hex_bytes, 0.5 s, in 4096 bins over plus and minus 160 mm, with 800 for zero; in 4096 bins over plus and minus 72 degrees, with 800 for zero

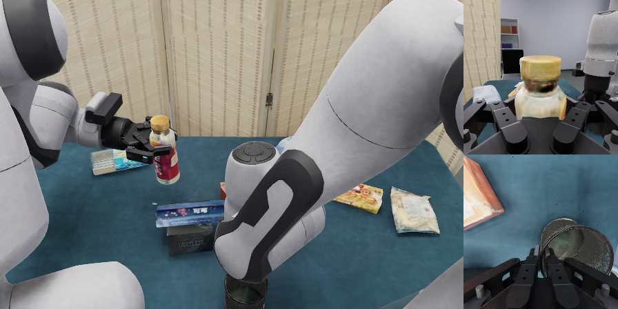R 43 705 444, 0 100 0, 9 0 -100, 5. L -120 536 659, 98 6 -17, -17 -1 -99, 42. Camera 774, 2 65 76, 100 -3 0

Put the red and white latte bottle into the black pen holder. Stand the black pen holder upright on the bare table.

802805809800800800A4E7F77E97FD7FC806805F90
